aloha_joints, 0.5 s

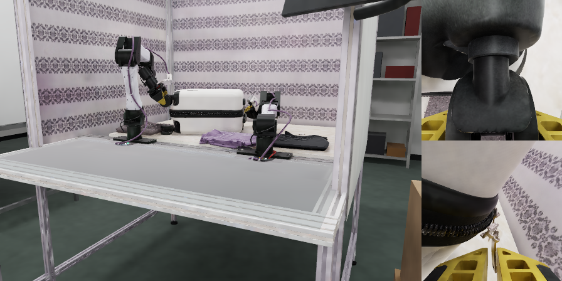R joints 13 174 149 20 -64 -41, 619 7 85, 21 98 -4, 79 -15 60, 5. L joints 23 75 62 -77 35 93, 224 287 159, 19 -53 -83, -95 -31 -2, 44. Camera -1213 -687 312, 88 44 -20, 45 -89 0
[0.401, 1.309, 1.078, -1.340, 0.609, 1.625, 0.47, 0.228, 3.028, 2.609, 0.353, -1.114, -0.720, 0.05]

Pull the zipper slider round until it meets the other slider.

[0.409, 1.302, 1.092, -1.417, 0.564, 1.673, 0.86, 0.232, 3.019, 2.559, 0.345, -1.112, -0.728, 0.19]
